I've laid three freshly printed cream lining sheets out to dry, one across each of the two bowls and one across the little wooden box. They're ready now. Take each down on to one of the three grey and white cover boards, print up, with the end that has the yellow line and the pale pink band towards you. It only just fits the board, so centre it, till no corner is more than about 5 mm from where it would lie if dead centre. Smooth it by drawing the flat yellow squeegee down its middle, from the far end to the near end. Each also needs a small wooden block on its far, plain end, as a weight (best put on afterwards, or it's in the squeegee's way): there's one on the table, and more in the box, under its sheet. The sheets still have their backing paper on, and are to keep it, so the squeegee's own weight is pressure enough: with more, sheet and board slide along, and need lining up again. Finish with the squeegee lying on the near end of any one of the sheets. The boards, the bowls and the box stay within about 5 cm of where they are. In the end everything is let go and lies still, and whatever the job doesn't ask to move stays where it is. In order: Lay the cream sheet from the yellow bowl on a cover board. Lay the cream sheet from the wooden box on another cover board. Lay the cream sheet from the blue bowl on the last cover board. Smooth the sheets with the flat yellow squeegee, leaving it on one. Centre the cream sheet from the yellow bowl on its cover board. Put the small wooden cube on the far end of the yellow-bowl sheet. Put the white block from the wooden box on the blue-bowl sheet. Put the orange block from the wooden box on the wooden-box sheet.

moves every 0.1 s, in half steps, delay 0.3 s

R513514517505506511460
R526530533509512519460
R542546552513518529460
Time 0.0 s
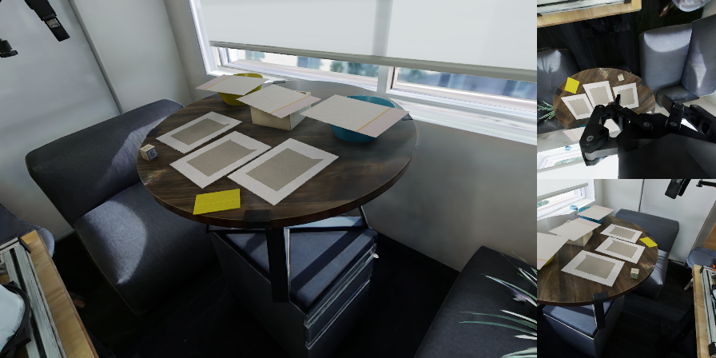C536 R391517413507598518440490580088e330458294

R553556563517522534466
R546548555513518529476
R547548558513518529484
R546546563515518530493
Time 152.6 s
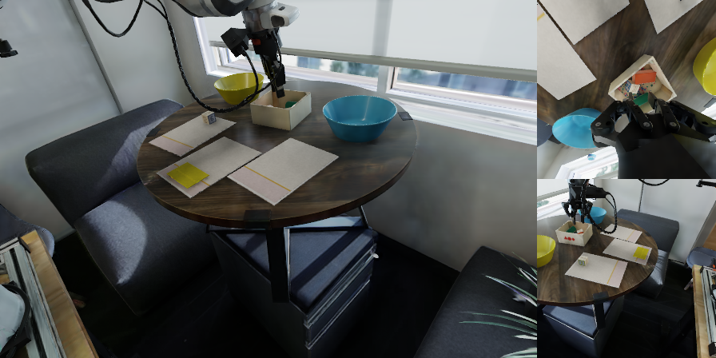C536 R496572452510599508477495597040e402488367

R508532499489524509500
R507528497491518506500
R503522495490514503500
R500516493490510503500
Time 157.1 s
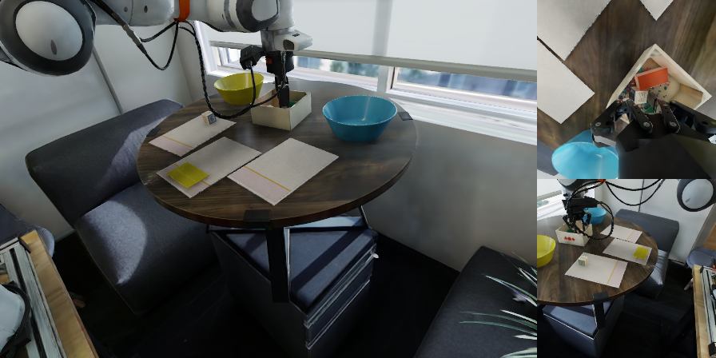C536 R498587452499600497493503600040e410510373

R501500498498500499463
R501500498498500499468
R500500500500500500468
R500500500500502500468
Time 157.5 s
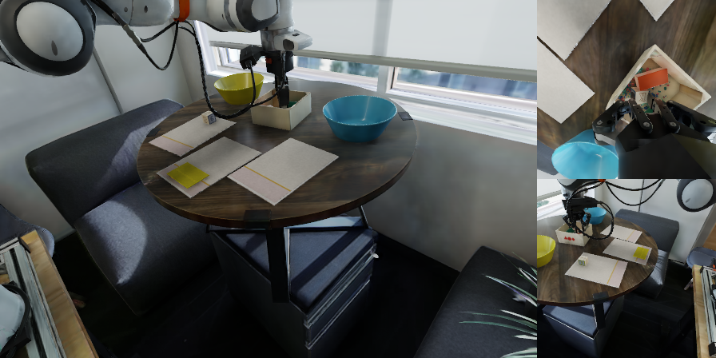C536 R498586452499600496493504600032e410510373

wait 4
R500468500503502495490
R500438500507502493490
R500406500510502490490
R495388497511502488490
R496400468507498490490
R498420437505494493490
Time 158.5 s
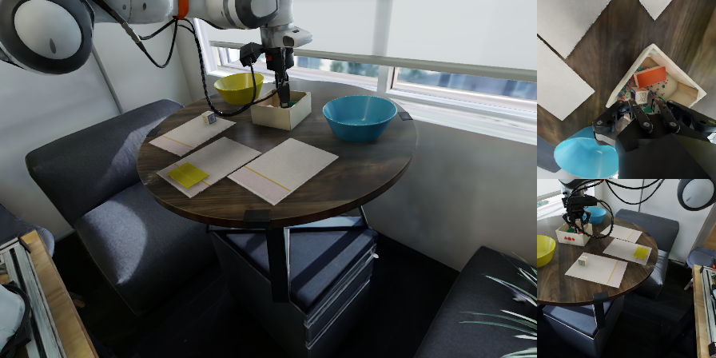C536 R500581453502600498493502600032e410507372

R497454436502494497490
R499482418500490500490
R503500406499488502490
R507508394496484502490
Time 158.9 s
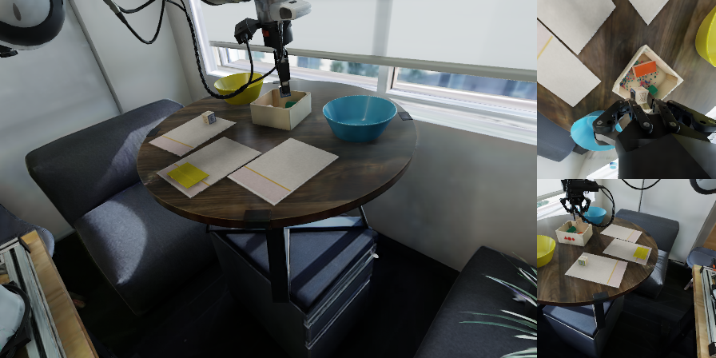C536 R501567450506600502492499600032e407497369

R503506414499488502490
R502502411499488502490
R502500411499486502490
R505500400499484502490
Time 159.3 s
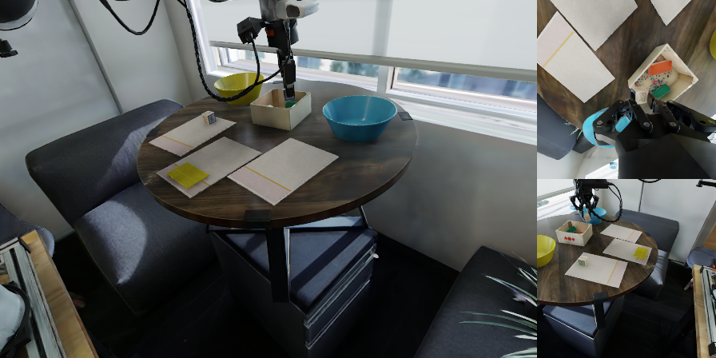C536 R504568438504600500487500599032e407490364

R502498418499488502490
R502500415499488502490
R502502411498486499490
R505504403497484500490
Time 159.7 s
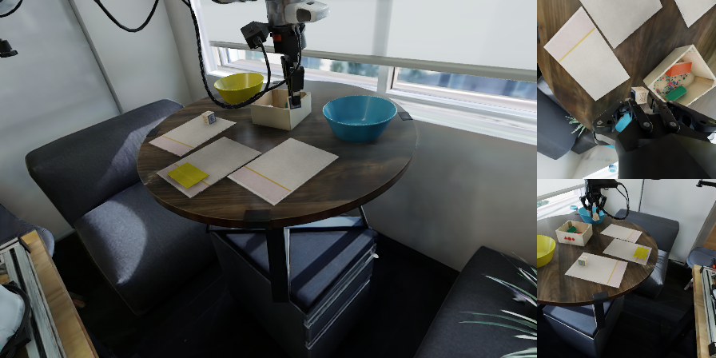C536 R507569426502600498482502598032e407486360

R501502420498486499490
R500518424500488500490
R499532433501488498490
R498540437501490498490
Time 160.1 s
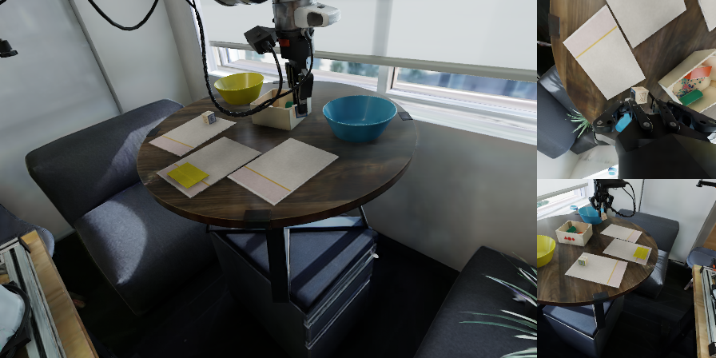C536 R510570414500600496476504597032e407483356

R495546452501492498490
R491544469501494498490
R488538482
R491534489
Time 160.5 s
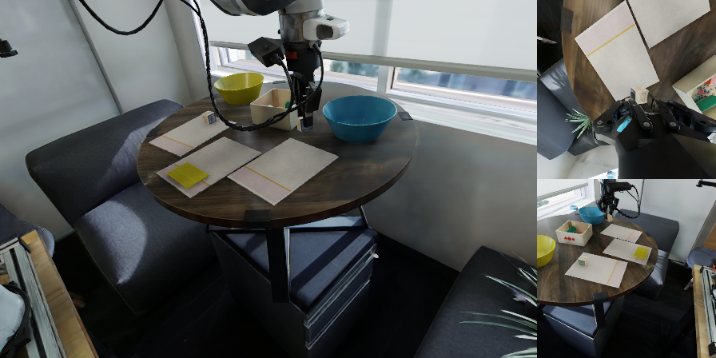C536 R511576407499600496473504596032e408482354

R493530493
R495524497
R497522498
R497522498
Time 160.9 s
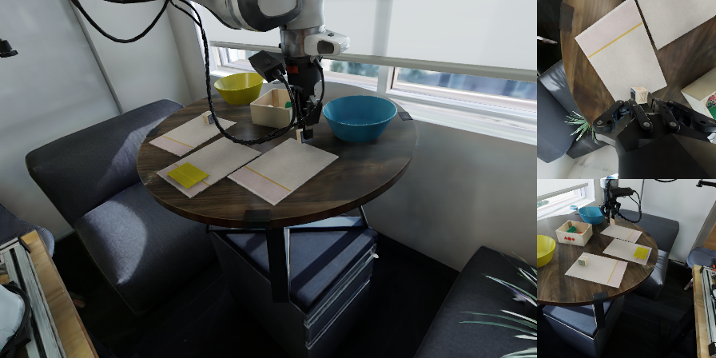C536 R510581405499600495472504596032e408482353

R497524498
R497526498
R497522498
R498516496
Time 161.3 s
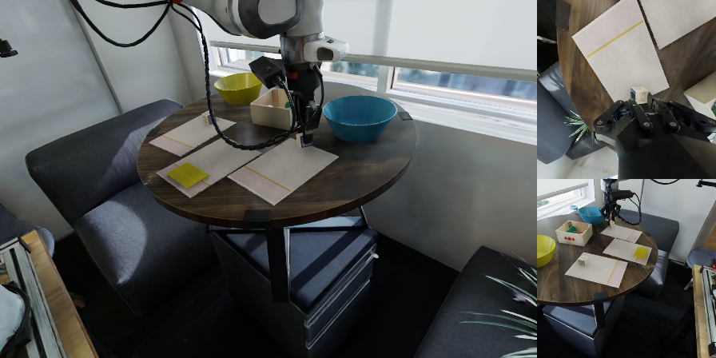C536 R510583405499600495472504596032e409483354

R498510496
R497506498
R497504498
R497504498
